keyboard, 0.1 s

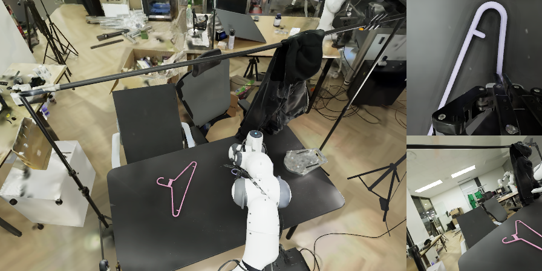R 288 1362 894, 0 100 0, 11 0 99, 6. Camera 1380, 1 76 65, 100 -1 0

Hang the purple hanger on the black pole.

> a5 r17 s2 q1 j1 x6
